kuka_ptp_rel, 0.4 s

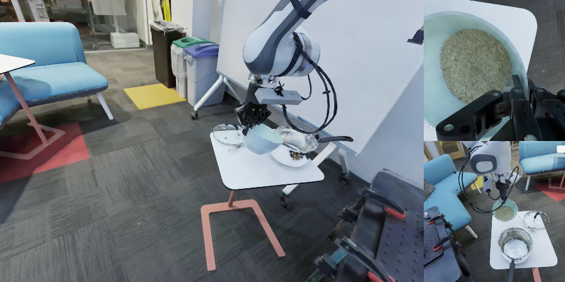R joints 4 33 -14 -118 25 148 -1, 577 -88 175, 1 11 -99, 48 87 10, 4. Camera 304 454 561, 49 -64 -60, -74 -66 10

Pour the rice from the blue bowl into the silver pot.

PTP_REL {A1 -16.23, A2 -2.09, A3 6.07, A4 1.06, A5 12.89, A6 -8.98, A7 -19.92}
GRIP(0.0)
